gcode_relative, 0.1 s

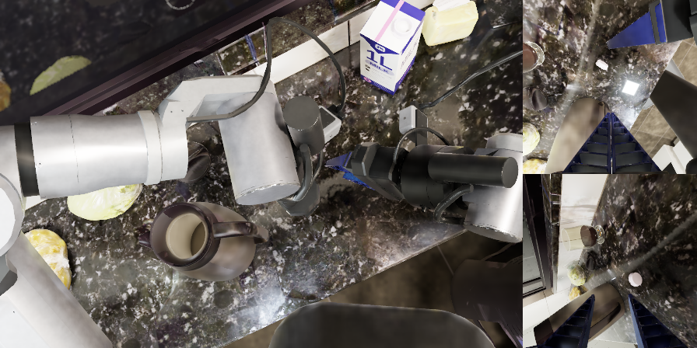R 347 27 145, 27 71 -65, -26 -60 -76, 46. L 293 100 212, 0 -3 -100, -65 -76 2, 3. Camera 168 -10 984, 19 19 -96, 6 -98 -18

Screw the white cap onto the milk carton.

T1 G91 G1 X14.1 Y-12.6 Z2.1 A-0.7 B-8.1 C3.7 S49.5
T2 G91 G1 X6.0 Y-4.8 Z-8.9 A-0.9 B-0.1 C5.5 S2.0
